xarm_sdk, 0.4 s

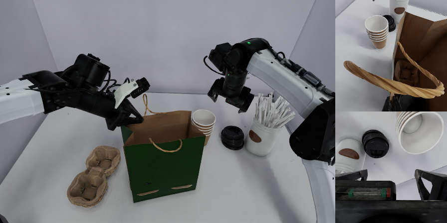R 430 -202 212, 33 -13 -93, 53 84 7, 87. L 288 91 264, 27 -73 -63, -92 -38 5, 2. Camera -149 14 676, 75 -1 -66, 2 -100 3
right.set_servo_cartesian([429.8, -201.6, 211.9, 175.6, 20.5, 146.1])
right.set_gripper_position(800)
left.set_servo_cartesian([287.8, 90.5, 263.5, 175.9, -50.6, -64.4])
left.set_gripper_position(22)

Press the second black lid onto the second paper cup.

right.set_servo_cartesian([451.0, -227.5, 168.9, 176.4, 21.2, 130.2])
right.set_gripper_position(808)
left.set_gripper_position(8)
